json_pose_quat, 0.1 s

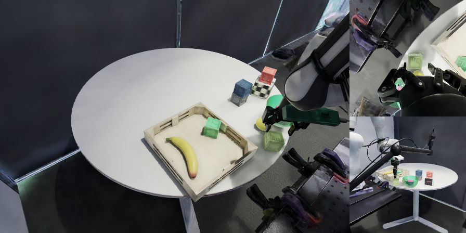R 356 -81 81, 0 0 -100, 75 66 0, 74. Camera 222 490 608, 56 -44 -71, -61 -79 1
{"arm": {"position": [0.356, -0.081, 0.081], "rotation": [0.000, -0.411, -0.912, -0.002], "gripper": 0.074}}

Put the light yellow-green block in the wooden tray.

{"arm": {"position": [0.357, -0.083, 0.076], "rotation": [0.000, -0.410, -0.912, 0.001]}}
